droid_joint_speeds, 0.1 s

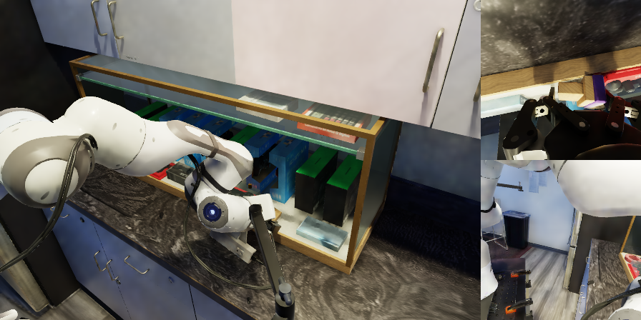R joints -45 37 0 -102 110 164 -111, 526 -532 62, 68 -30 -67, 55 81 20, 84. Camera -252 -552 793, 83 8 -56, 6 -100 -6

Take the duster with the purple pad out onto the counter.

[0.00, 0.00, 0.00, 0.00, 0.00, 0.00, 0.00, 0.50]
